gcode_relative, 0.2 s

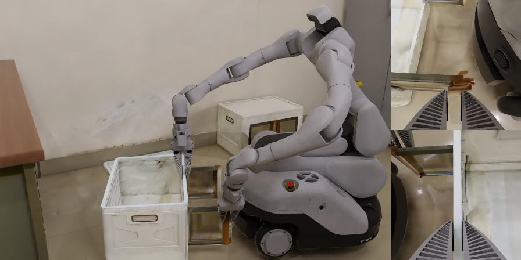R 560 -6 308, -4 26 -97, 100 -2 -5, 16. L 394 214 209, 2 -44 -90, -100 -5 0, 24. Base. Camera 628 1652 1133, -7 -94 -34, -100 7 0

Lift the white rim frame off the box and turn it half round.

T1 G91 G1 X0.9 Y-0.5 Z9.3 A0.0 B1.5 C-0.1 S1.6
T2 G91 G1 X0.0 Y0.0 Z0.0 A0.0 B0.0 C0.0 S12.3
